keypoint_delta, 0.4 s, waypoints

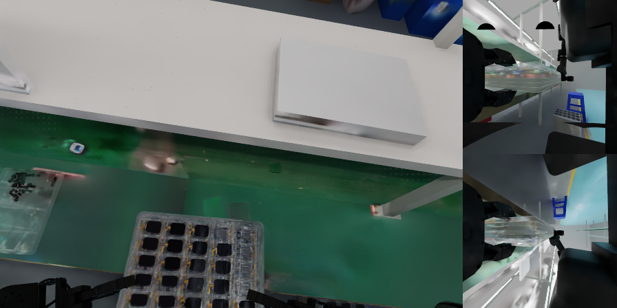R 145 847 -2, -95 1 31, 0 -100 1, 58. L -176 847 32, 95 1 30, 0 100 -1, 57. Camera 912, 10 88 47, 99 -11 0

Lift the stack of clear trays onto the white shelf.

R500499503499456502500538500 L500498504500457502500539500
